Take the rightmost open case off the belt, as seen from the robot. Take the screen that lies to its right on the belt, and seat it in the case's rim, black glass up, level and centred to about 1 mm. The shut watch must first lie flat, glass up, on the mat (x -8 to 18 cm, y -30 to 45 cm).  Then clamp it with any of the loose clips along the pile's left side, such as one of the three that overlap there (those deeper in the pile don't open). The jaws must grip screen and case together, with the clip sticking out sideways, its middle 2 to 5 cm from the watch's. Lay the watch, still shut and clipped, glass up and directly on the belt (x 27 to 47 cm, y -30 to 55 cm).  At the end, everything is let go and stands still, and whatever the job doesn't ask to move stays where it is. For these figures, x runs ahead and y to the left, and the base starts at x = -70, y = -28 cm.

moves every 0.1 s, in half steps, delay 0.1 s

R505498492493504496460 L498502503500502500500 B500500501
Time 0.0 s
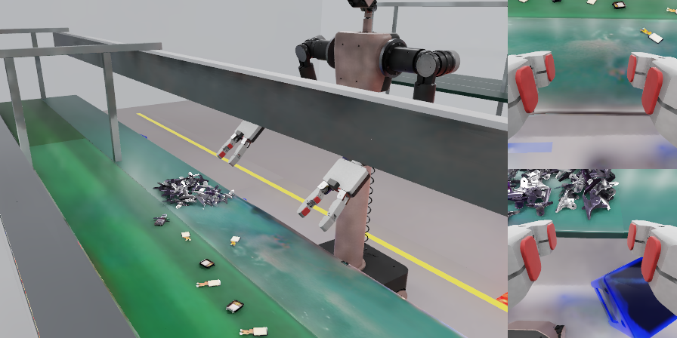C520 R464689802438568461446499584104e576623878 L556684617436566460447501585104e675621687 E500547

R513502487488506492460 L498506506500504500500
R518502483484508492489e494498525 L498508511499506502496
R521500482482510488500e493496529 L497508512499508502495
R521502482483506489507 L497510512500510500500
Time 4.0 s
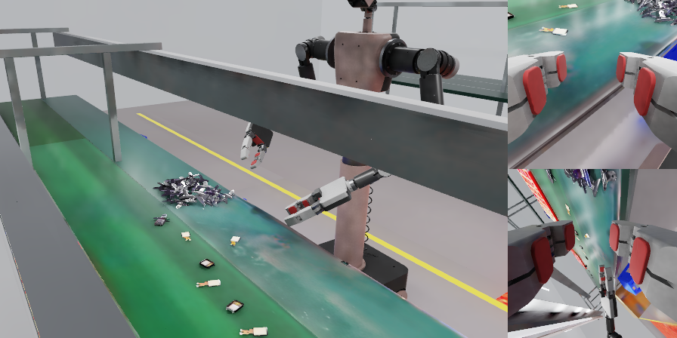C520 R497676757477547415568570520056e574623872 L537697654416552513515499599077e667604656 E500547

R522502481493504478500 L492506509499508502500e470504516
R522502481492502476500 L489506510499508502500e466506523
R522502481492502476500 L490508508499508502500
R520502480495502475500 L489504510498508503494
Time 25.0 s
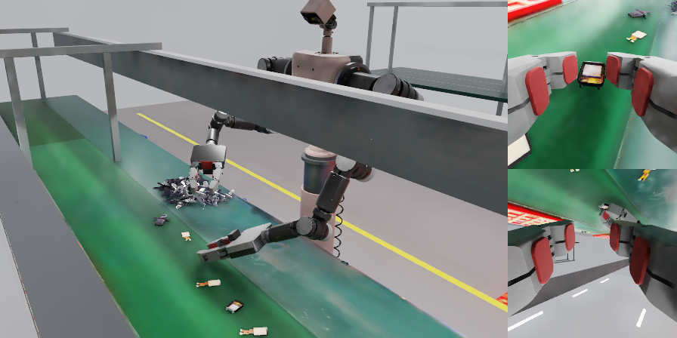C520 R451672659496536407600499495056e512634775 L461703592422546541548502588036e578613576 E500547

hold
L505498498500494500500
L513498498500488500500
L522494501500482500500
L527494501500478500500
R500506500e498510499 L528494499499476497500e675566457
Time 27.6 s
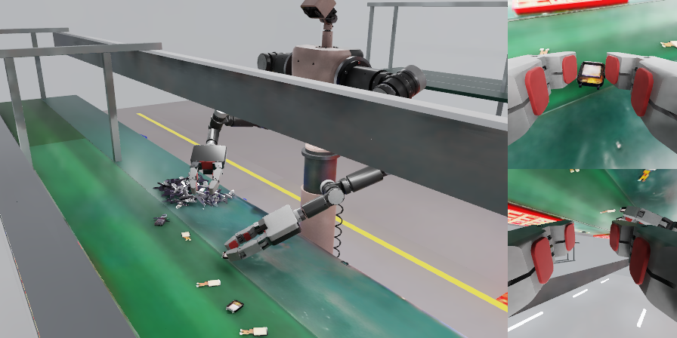C520 R451672659496537407600498495056e512630775 L482701590412546487487502599036e623631626 E500547

L506502501
L506502501500496500500
L505500498500496500500
L504500500502496501500
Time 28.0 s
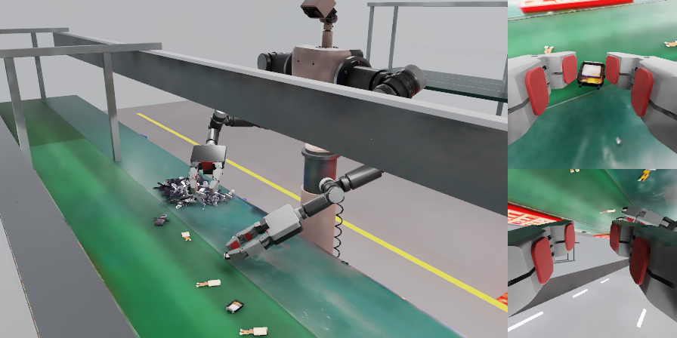C520 R451672659496537407600498495056e512630775 L483701590413546484484502599036e623629631 E500547

hold
L504502500500496500500
L504500500
L504500500501496498500
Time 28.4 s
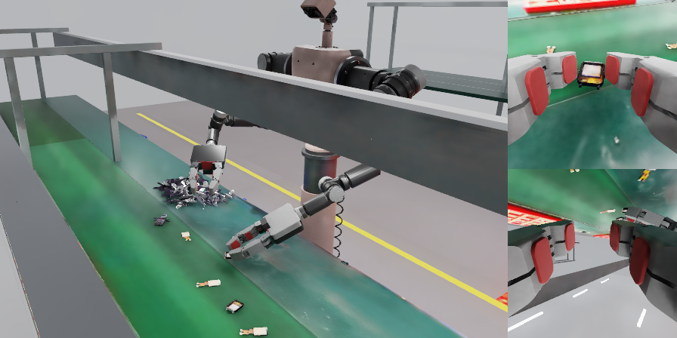C520 R451672659496537407600498495056e512630775 L484701590413546482481502598036e622628634 E500547

L505502498500496500500
L504500500502496501500
L504502500500496500500
L502500501
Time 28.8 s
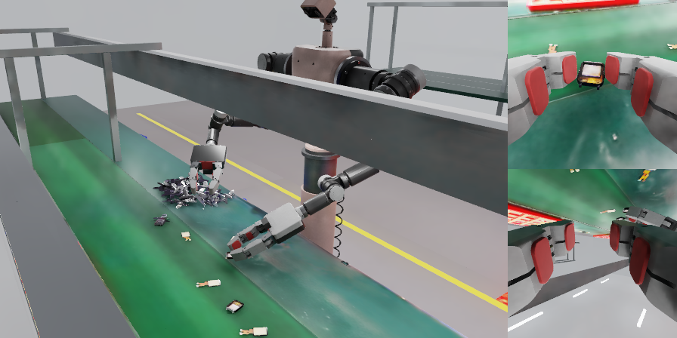C520 R451672659496537407600498495056e512630775 L485701589413545479478503598036e621627637 E500547

hold
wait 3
B500496501
B501491501
B501486500
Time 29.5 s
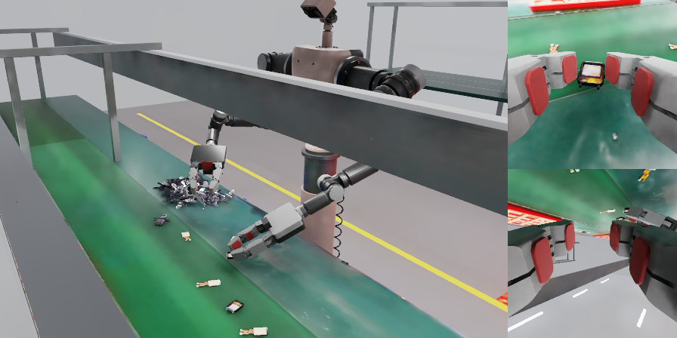C520 R451672659496537407600498495056e512630776 L485701590413546479478502597036e620626639 E500547

B501483500
B501482500
B501482500
B501481500
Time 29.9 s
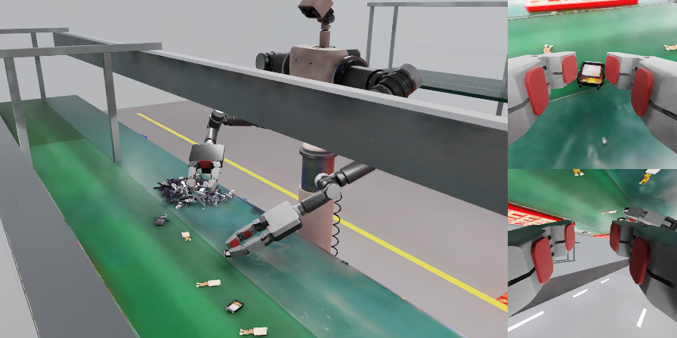C520 R449672663496537407600498495056e510630780 L482701593413546479478502597036e618626643 E500547

B501481500
B501481500
B500481500
B500482500
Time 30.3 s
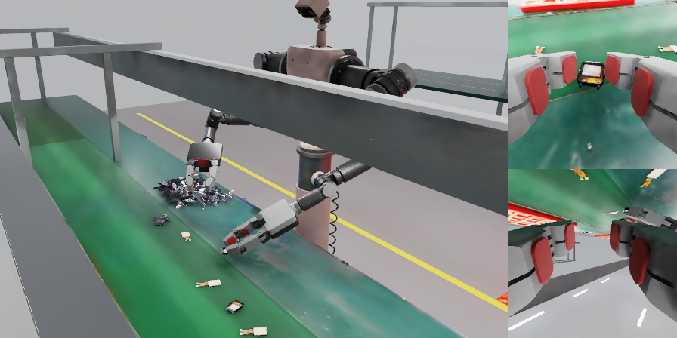C520 R446672667496537407600498495056e507630784 L479701598413546479478502597036e615626647 E500547

B500482500
B500482500
B500482500
B500481500
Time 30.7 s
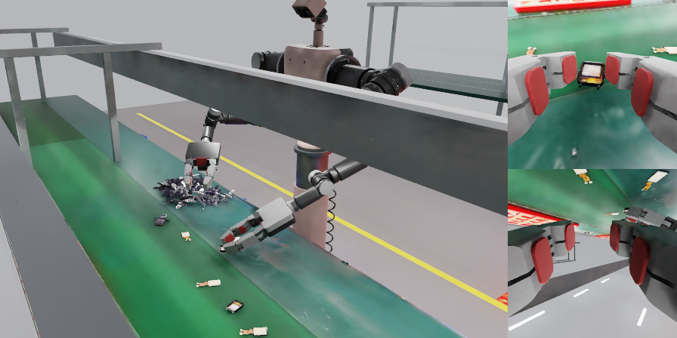C520 R444672671496537407600498495056e504630788 L477701602413546479478502597036e613626651 E500547

B500481500
B500481500
B500481500
B500482501
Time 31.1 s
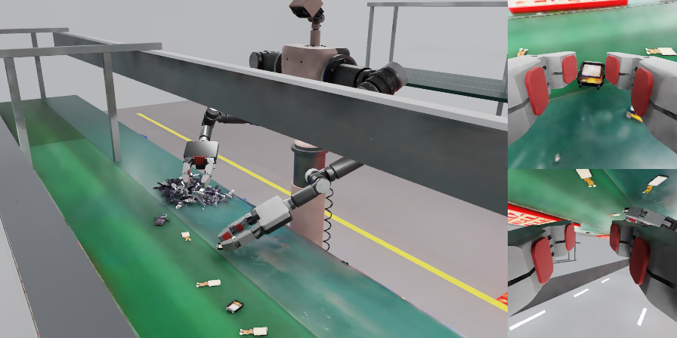C520 R441672675496537407600498495056e502630792 L474701606413546479478502597036e610626655 E500547

B500482500
B500482500
B500481500
B500481500
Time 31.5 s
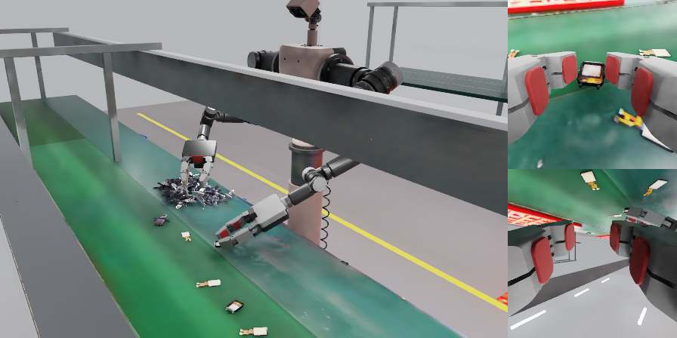C520 R438672679496537407600498495056e499630796 L472701610413546479478502597036e608626659 E500547

B500481500
B500481500
B500482500
B500482500
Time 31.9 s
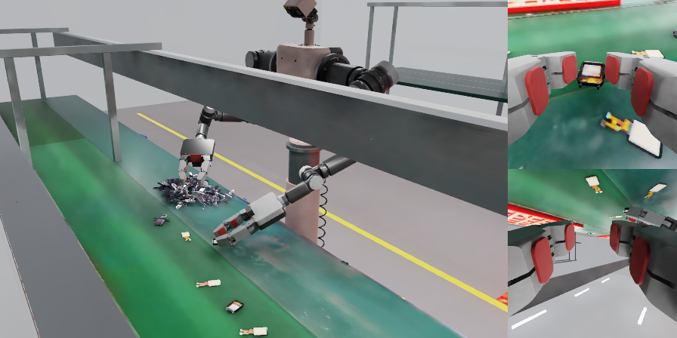C520 R436672684496537407600498495056e497630800 L469701614413546479478502597036e605626663 E500547

B500482500
B500481500
B500481500
B499481501
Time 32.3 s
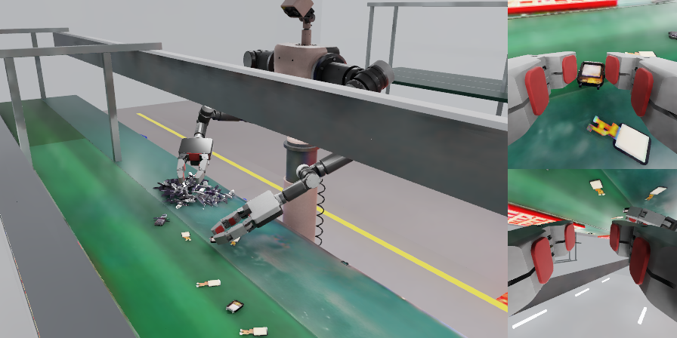C520 R433672688496537407600498495056e494630804 L467701618413546479478502597036e603626667 E500547

B499481501
B499482500
B500482500
B500482500
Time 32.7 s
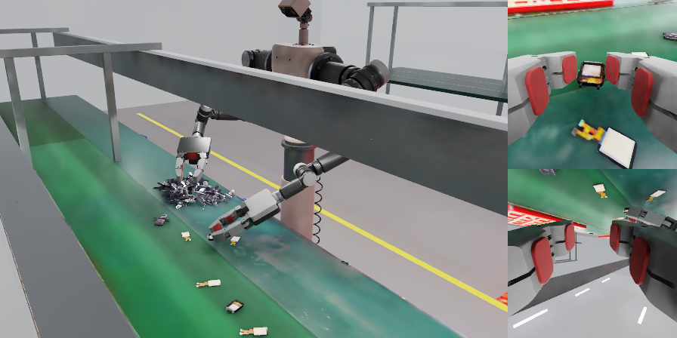C520 R431672692496537407600498495056e492630809 L464701622413546479478502597036e600626672 E500547

B500481500
B500481500
B500481500
B500481500
